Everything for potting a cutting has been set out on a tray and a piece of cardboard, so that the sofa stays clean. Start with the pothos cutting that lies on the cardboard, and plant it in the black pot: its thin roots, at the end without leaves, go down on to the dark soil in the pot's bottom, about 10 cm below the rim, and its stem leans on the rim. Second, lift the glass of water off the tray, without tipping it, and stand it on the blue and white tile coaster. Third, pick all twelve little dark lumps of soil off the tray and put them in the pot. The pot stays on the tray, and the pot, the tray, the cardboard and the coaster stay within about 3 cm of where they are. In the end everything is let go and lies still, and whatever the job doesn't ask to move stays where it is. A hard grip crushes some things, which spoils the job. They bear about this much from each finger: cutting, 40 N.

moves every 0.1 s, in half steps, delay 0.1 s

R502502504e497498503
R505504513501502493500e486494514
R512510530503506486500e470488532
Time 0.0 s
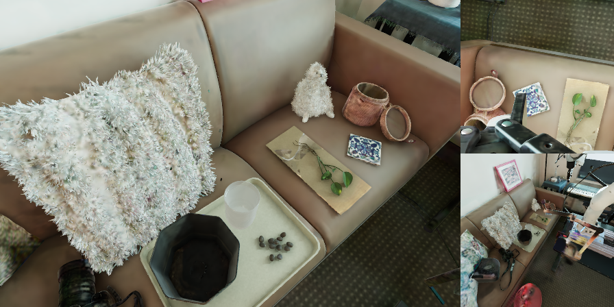C551 R623516324523597505432519430089e640432207

R521518552504510477500e450480553
R525528576505512470500e431474580
R527544597507512465500e417474609
R525562615506512461500e410478640
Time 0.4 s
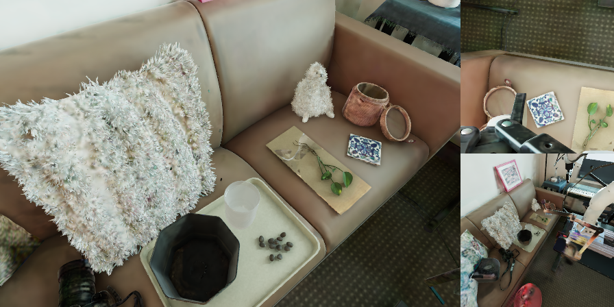C551 R625518327530595505431525432089e637431210

R519586626504510462500e410488666
R511614634501508465500e417502689
R501644636501506470500e434520708
R491676631500502478500e453542720
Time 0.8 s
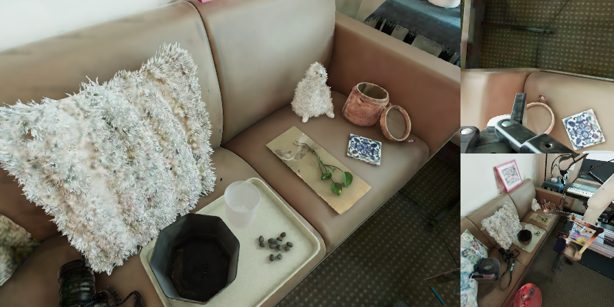C551 R629531343548587505435540435089e624429232

R479702623497500488500e475564724
R462726608498500501500e500586722
R445740594498502512500e526606714
R428744577499506524500e548622698
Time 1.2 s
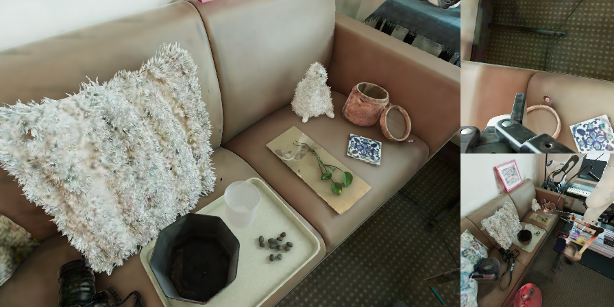C551 R626561357554584504439543434089e620436260

R410740560498510533500e569636679
R395724549502514542500e583646656
R385702540504518548500e592650631
R379674536506522552500e597650605
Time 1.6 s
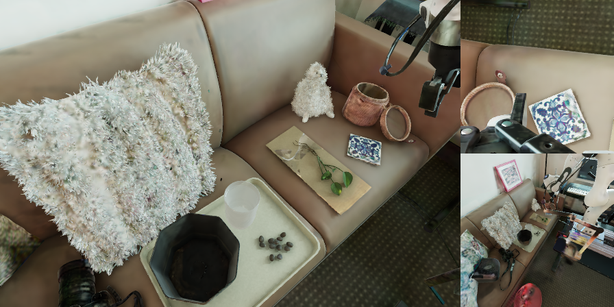C551 R614596361541591500431531435089e628453285

R379644536506526552500e597646584
R384614539505528550500e590638563
R395586540506528547500e582624547
R411562541506526541500e571608532
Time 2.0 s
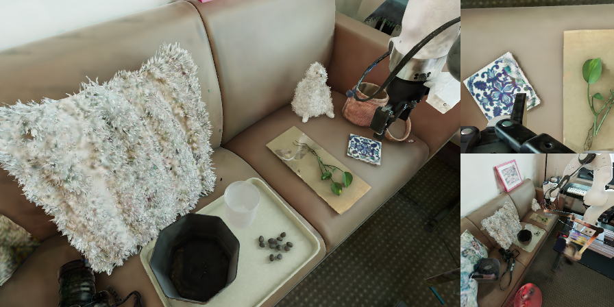C551 R599616363521598498421516441089e639470297

R431540537507522534500e558586520
R450524531505518524500e541562511
R469510525504512516500e524538505
R482502520504508509500
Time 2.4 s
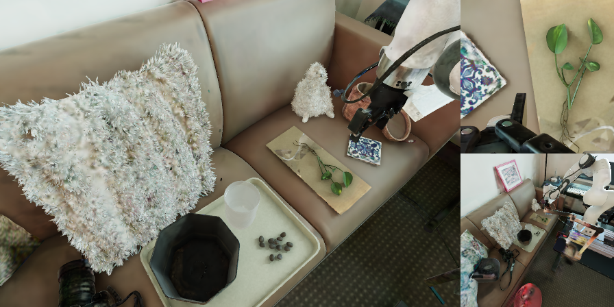C551 R588624365504600498413502450089e647483301

R488496518504504505500
R493496514505504502500
R495496513
R496496512
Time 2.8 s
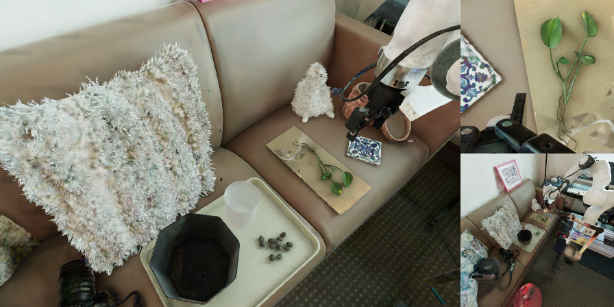C551 R586625367501600498412500452089e648485301

R497498510
R498498505
hold
hold
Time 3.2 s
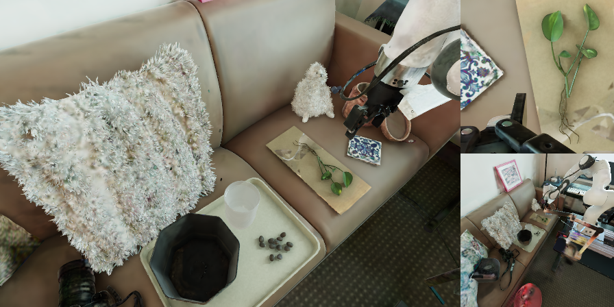C551 R586624368500600500412500453089e648485301

hold
hold
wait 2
R496514506502502499460
R491530510506504498460
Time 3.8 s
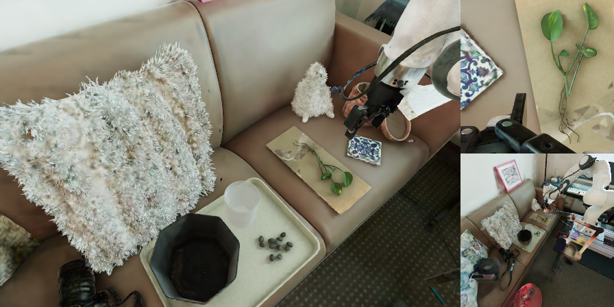C551 R586624368500600500411500454089e649485301

R479570524516512496460
R469608536523518493465
R461642546530522488476
R453662554533526486486
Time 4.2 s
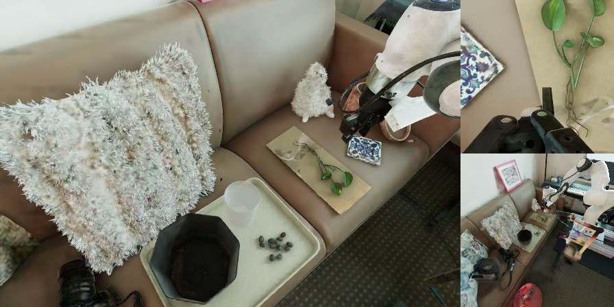C551 R584633371501600508409504460049e644491304

R451662561533526486500
R454656568534524488500
R468632569529518491500
R482614568523514493500
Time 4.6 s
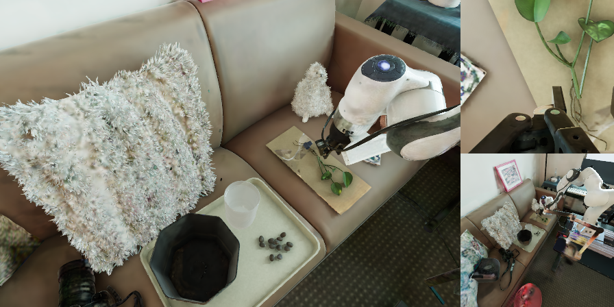C551 R576656375509597522405515473040e629508308

R496586560516508496500
R505566554512504497500
R508548546510500498500
R508536540507498497500
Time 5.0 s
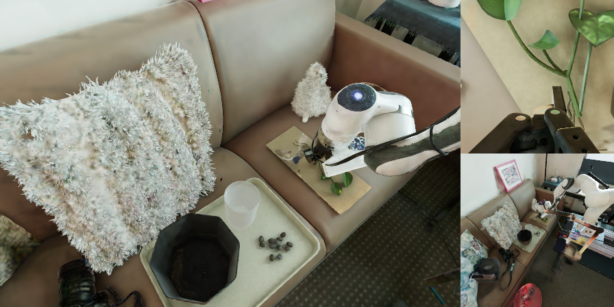C551 R575668379512596526404518479040e622522308

R504522531506496498500
R502510525505494496500e472514494
R500502522505494496500e473504498
R499496518502494495500
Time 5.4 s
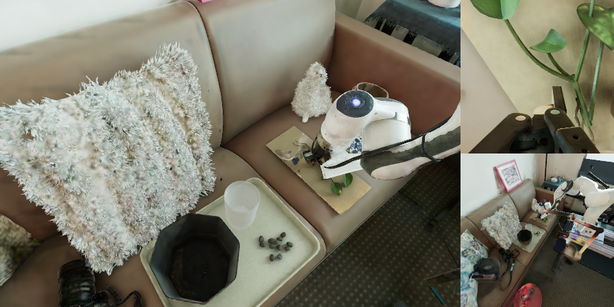C551 R576673382511595528403517481040e621528307

R498494516
R499494513
R500496511
R502496506
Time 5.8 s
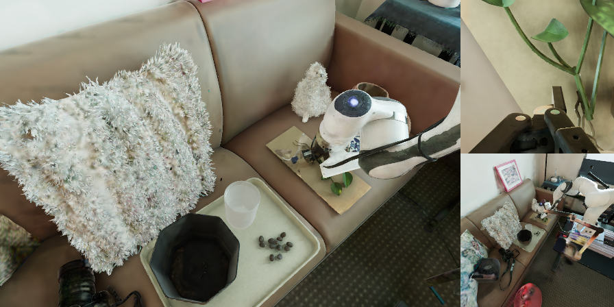C551 R575673384512595529404518480040e619528307

R503498501
R504498498
R504498498
R502496499
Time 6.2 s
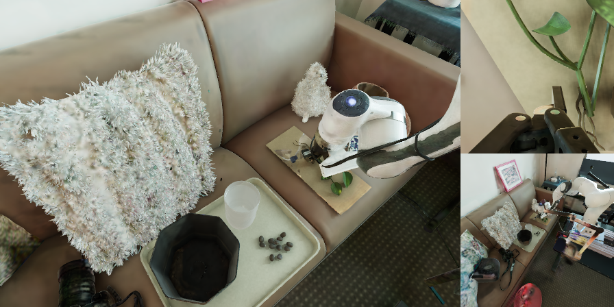C551 R576673384513595529404519479040e618528306

R501496497
R501496497
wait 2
R500498496
R500498496
R500498496500500500460
R500498496500500500460
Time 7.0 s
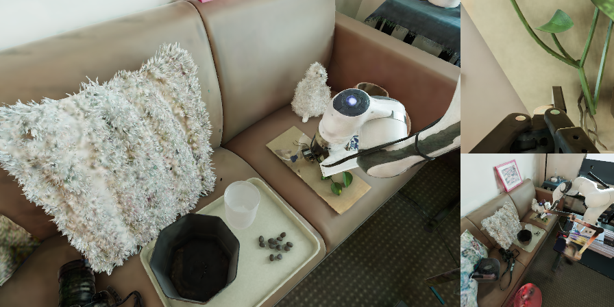C551 R576673385513595530404519479039e618528306

R500498496500500500463
R501498497500500500473
R502500499500502500484
R502500499500502500489
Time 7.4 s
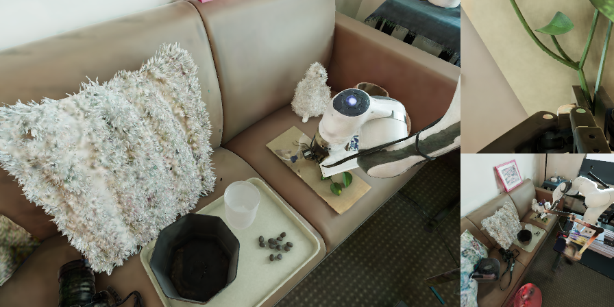C551 R575673384513595529404519479011e618527307

R503500501500502500490
R503500501500502500490
R503500501500502500490
hold
hold
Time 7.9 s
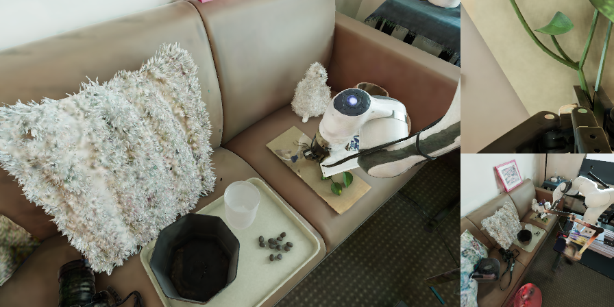C551 R576673384513595529404519479010e618527307

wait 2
R497484499
R497468499
R489422489497500499491
R482382477494500500491
R462354449486500497491
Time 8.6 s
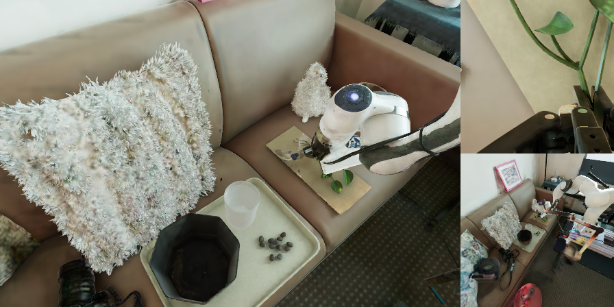C551 R575668384512595529404519479010e619522307

R449338422479502496491
R437334398472502494491
R429336384469498493491
R430342382467496492491
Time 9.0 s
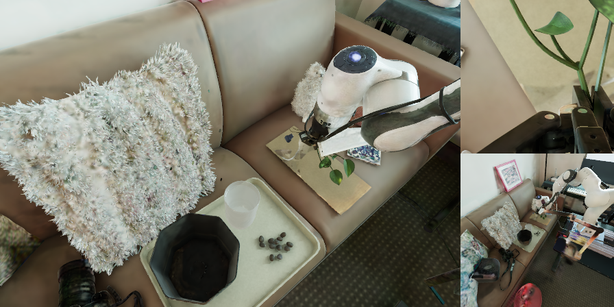C551 R565647377512597521403516481010e620503308

R433346383467496494491
R428356382467496494491
R424364382468498496491
R414382378468498496491
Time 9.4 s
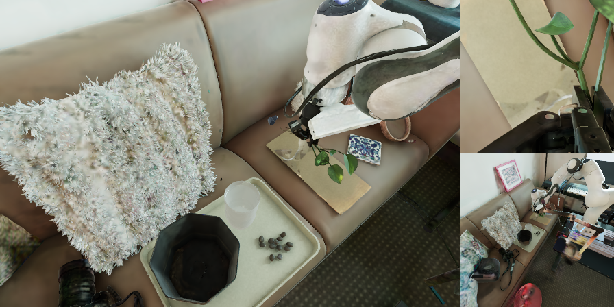C551 R554627362514599507403515480010e619487305

R404398375467498498491
R394424372467498498491
R385444372467498498491
R376466371470498499491
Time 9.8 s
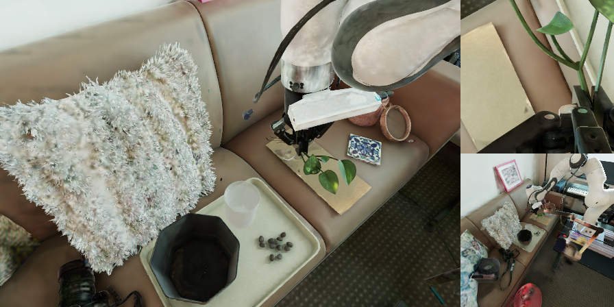C551 R538610339516598489403514479010e615478302

R367482370470500499491
R361496371470502499491
R356504373468506500491
R353510376466506501491
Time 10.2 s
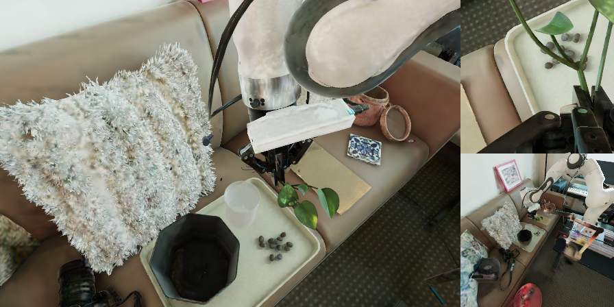C551 R521606316519595476404513475010e606480301

R349512378466508501491
R356512386467508503491
R362510394468508502491
R383510414472508501491
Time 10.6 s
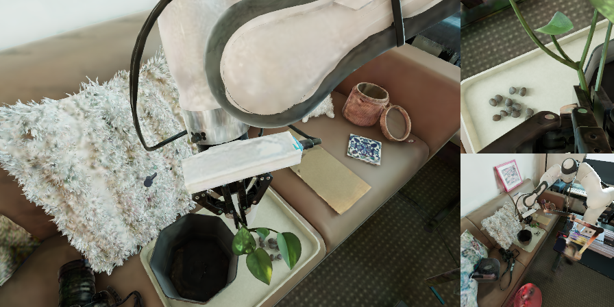C551 R503607295520591463404510474010e593488299

R396508430475510502491
R420506457479508502491
R437504474483508500491
R458502493486508502491
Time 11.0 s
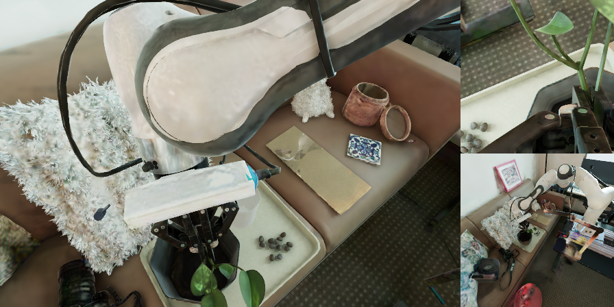C551 R491608282520587455404509474010e584495297

R468500502490508502491
R475500508490506502491
R477498507492506501491
R477498507492506501491
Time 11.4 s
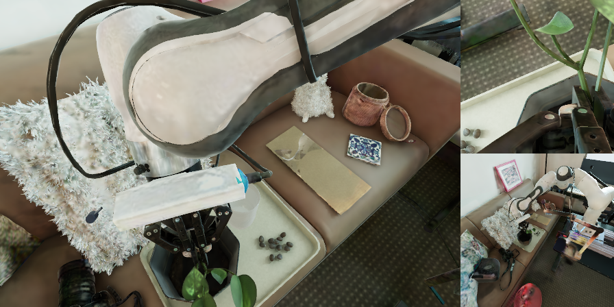C551 R489608281520586454404508475010e583497296

R478498505493506503491
R479500506494504502491
R484502509
R489500509
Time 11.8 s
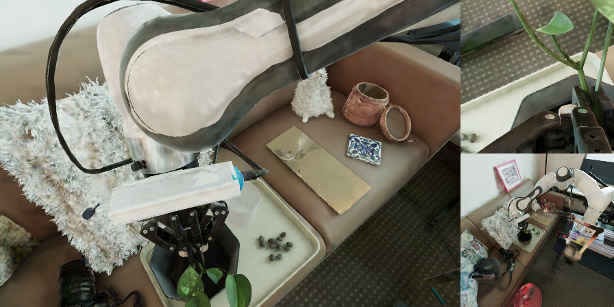C551 R488608281518585451403508477010e582499296

R493500505
R497498503
hold
hold
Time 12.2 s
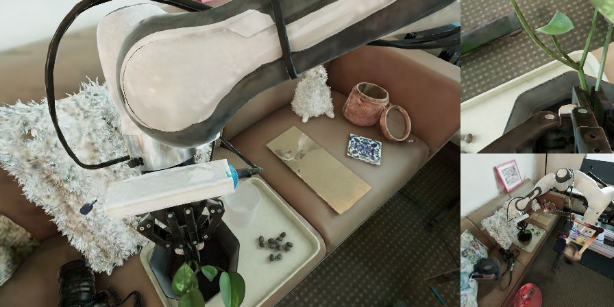C551 R486608282518585450403507478010e582501296

R504498500
R504498500
R504498500
R504498500
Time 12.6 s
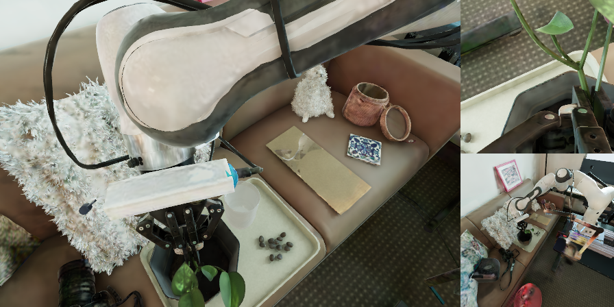C551 R486608282518585450403507477010e582501296

R504498500
R504498500
R504498500
R504518500
R504538500
R504578498500500500491
R501614497
R494636496499502503491
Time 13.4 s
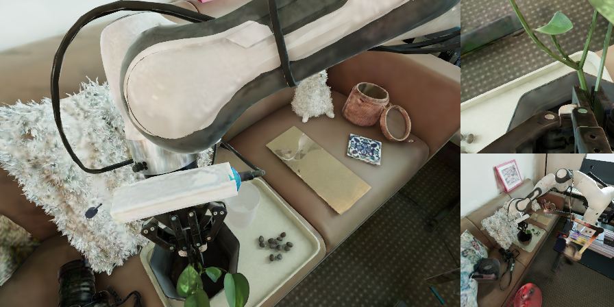C551 R487610282519585450403508476010e581502296

R487646499
R483634505
R480620508504502505491
R479596513504502505491e464556469
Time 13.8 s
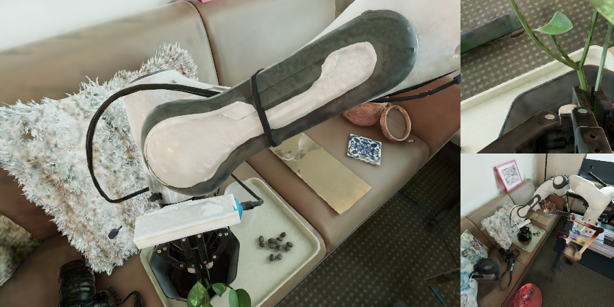C551 R489629280519583448403508476010e578512294

R479576513504502505491e466542469
R481560512506502504491
R480548510503502503491
R483536507
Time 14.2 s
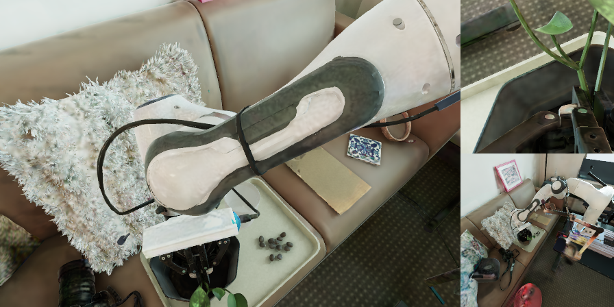C551 R489638280519583448403507476010e575518292

R485530506
R489524505
R491522504
R493520503
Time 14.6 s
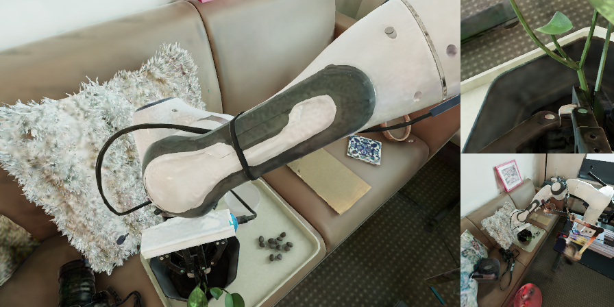C551 R487640281518584449403507476010e574519290

R493520503
R494520500
R494516500
R496510500
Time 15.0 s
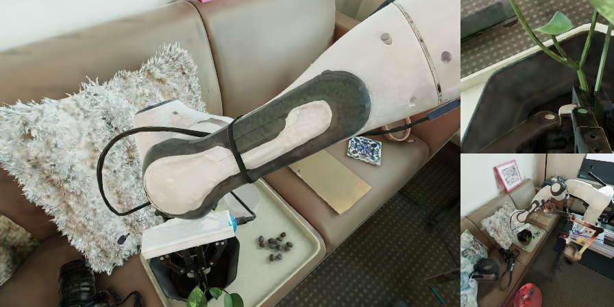C551 R487642281518584449403507477010e573521290

R496502502
hold
R501496502
hold
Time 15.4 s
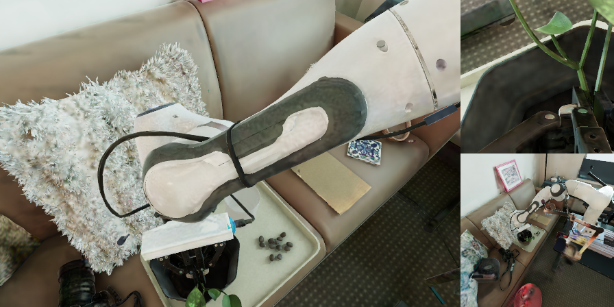C551 R486643281517584449403506477010e573522289

hold
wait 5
R502496499500500500517
R502496499500500500517
R499482509500500500517
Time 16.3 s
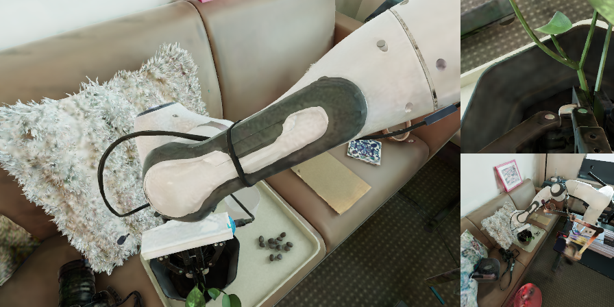C551 R486643281517584449403506477014e573521289

R496466517500500500507
R491432541502500499500e497452503
R487404559e495440504
R502398594516500498500
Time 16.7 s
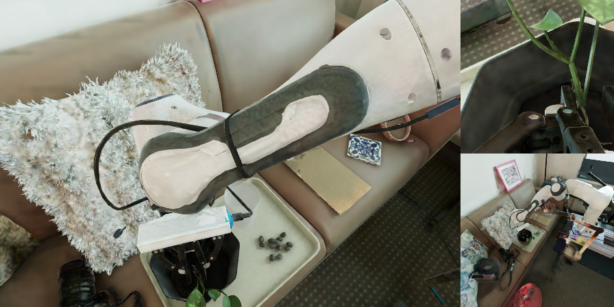C551 R484638284515584449402505479026e573519290

R516402623531498496500
R542432647550500497514
R566460661565502495514
R578490665574504496512
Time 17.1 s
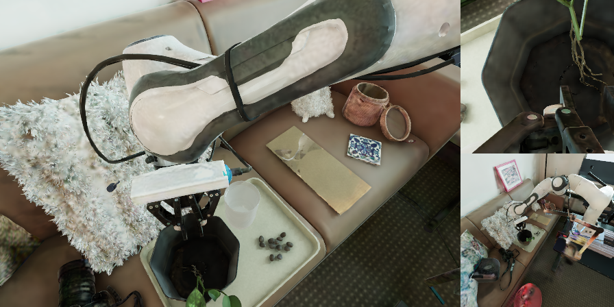C551 R483625303513592462402506480033e574507291

R584508658574506496500
R572528624557504496500
R557542593540504497500
R535542555523502499500
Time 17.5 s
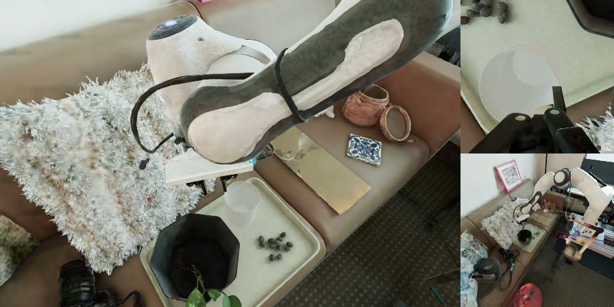C551 R494627327513599493402512486040e578498293

R518538534514502498500
R502524514510500498500
R493516505506500500500
R488512503506500500500
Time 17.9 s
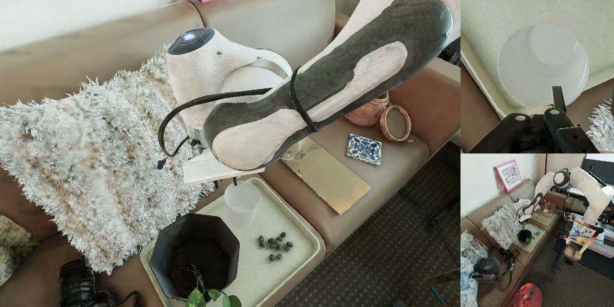C551 R498631333514599499402514487040e579498294

R488510503506500500500
R488510503506500500500
R491510504506500500500
R490510502
R493510503
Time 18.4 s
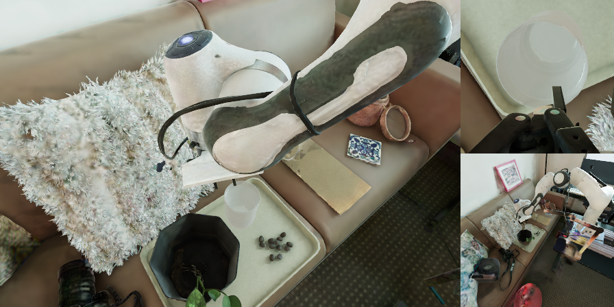C551 R498632333514599500402514487040e578498294

R493506505
R496504506
R498500505
hold
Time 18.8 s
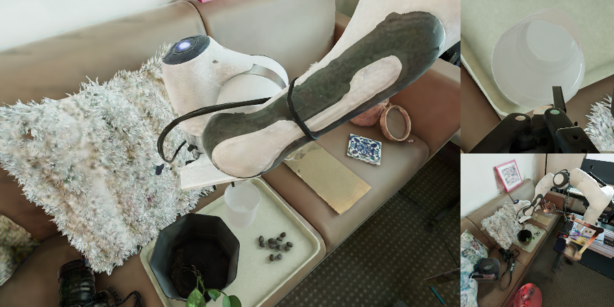C551 R497633333514599502402514487040e578499293

hold
hold
hold
R500500496
R500500496
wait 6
R505514496
R506530493
R508554493
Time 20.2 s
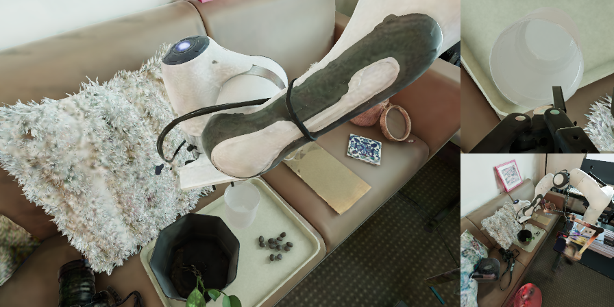C551 R497634333514599502402514487040e577500293

R506574493
R503576501
R497572508
R493556514
